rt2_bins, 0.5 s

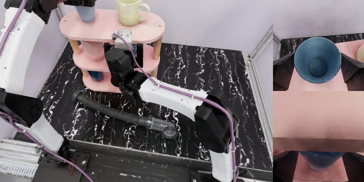R 394 107 266, 99 8 -8, 8 -100 4, 86. L 461 268 452, 96 -9 -25, -9 -100 0, 87. Camera -121 -14 767, 55 9 -83, 16 -99 0

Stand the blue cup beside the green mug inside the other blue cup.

0 128 128 128 128 128 128 73 128 128 127 128 127 128 0
